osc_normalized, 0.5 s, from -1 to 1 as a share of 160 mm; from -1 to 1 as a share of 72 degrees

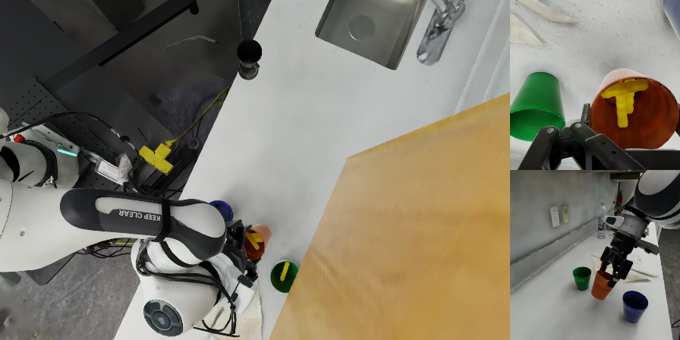R 553 253 111, 14 43 -89, -85 52 11, 79. Camera 480 344 966, -5 5 -100, 74 68 0

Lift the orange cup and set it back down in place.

[0.005, 0.004, -0.150, -0.193, 0.159, -0.288, 0.12]
